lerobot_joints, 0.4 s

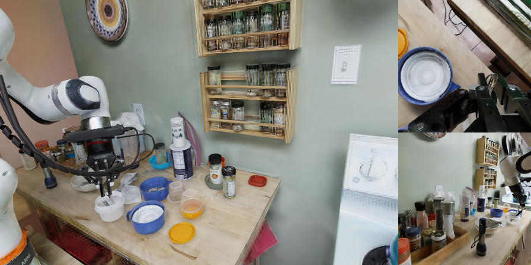R joints 8 -22 0 -161 -19 115 -27, 259 -31 134, -32 -34 -88, -72 69 0, 13. Camera -72 -607 516, 77 53 -35, 54 -84 -8
{"j1.pos": 8.4, "j2.pos": -22.5, "j3.pos": -0.1, "j4.pos": -160.8, "j5.pos": -18.8, "j6.pos": 114.8, "j7.pos": -26.6, "grip.pos": 15}

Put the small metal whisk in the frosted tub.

{"j1.pos": 8.5, "j2.pos": -22.5, "j3.pos": -0.1, "j4.pos": -160.8, "j5.pos": -18.8, "j6.pos": 114.9, "j7.pos": -26.4, "grip.pos": 31}
